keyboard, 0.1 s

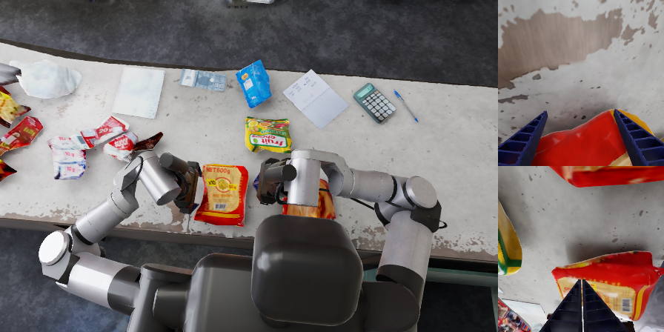R 29 1006 283, -28 94 21, -14 18 -97, 4. L -147 1086 285, 19 97 15, 13 -18 98, 85. Camera 1116, 1 95 32, 100 -1 0

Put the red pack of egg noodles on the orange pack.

R> a2 f13 w1 x1
